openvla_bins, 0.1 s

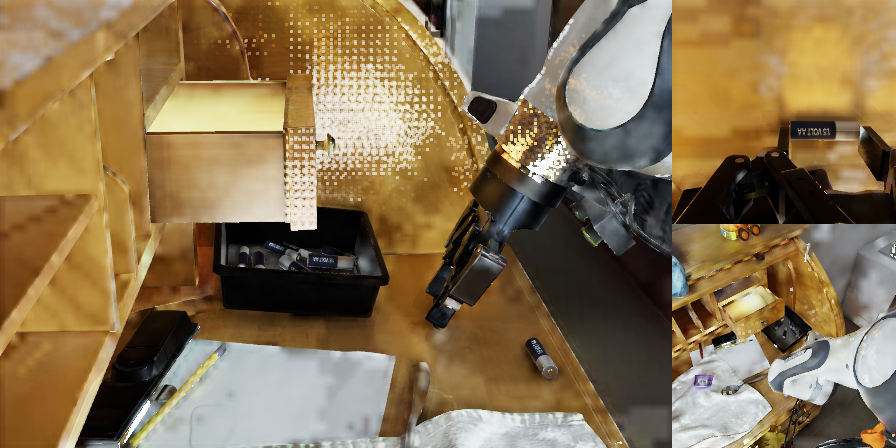R 102 78 833, -48 80 37, -9 37 -92, 49. Camera 396, 0 -93 -37

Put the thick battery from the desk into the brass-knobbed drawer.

124 117 122 128 125 130 28
